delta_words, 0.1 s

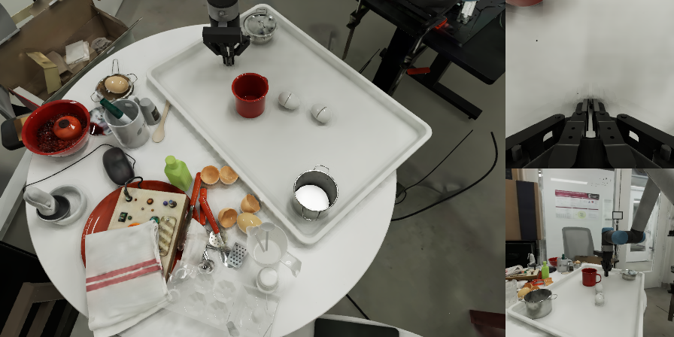R -75 714 714, 0 100 0, -100 0 5, 4. Camera 739, -1 89 45, 100 1 0

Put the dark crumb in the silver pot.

R up 20 tipaway 0 close 4
